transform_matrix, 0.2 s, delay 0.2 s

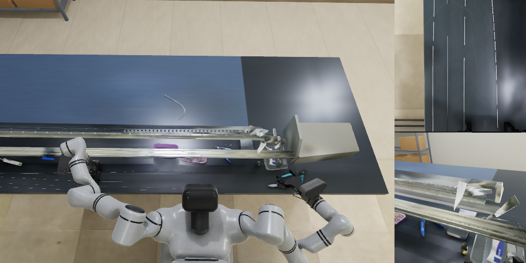R 240 -413 148, 76 33 -56, 38 -92 -2, 66. L 282 527 15, -6 0 -100, 100 -3 -6, 50. Camera -95 26 1254, 45 -2 -89, 0 -100 2
right matrix: 0.530 0.381 0.758 0.240 0.197 -0.924 0.327 -0.413 0.825 -0.024 -0.565 0.148; gripper: 0.066
left matrix: 0.026 0.998 -0.055 0.282 1.000 -0.026 -0.001 0.527 -0.003 -0.055 -0.998 0.015; gripper: 0.050

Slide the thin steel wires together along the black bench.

left matrix: 0.021 0.998 -0.058 0.256 1.000 -0.021 -0.006 0.527 -0.007 -0.058 -0.998 0.015
